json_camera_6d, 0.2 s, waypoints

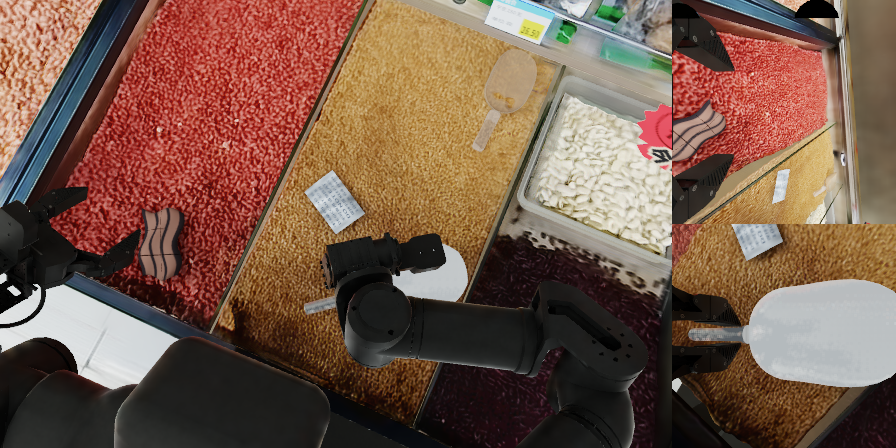R 15 126 1037, -10 29 95, 23 94 -26, 24. L -349 -25 992, 49 -49 73, 79 59 -14, 108. Camera 1083, 0 -26 -97
{"right": {"position": [0.015, 0.126, 1.037], "rotation": [0.967, -0.196, 0.161, 0.233, 0.937, -0.259], "gripper": 0.024}, "left": {"position": [-0.349, -0.025, 0.992], "rotation": [0.363, -0.644, -0.674, 0.795, 0.591, -0.136], "gripper": 0.108}}

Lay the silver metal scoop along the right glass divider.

{"right": {"position": [0.018, 0.124, 1.036], "rotation": [0.967, -0.198, 0.160, 0.234, 0.938, -0.257], "gripper": 0.000}, "left": {"position": [-0.349, -0.025, 0.992], "rotation": [0.363, -0.644, -0.674, 0.795, 0.591, -0.136], "gripper": 0.108}}
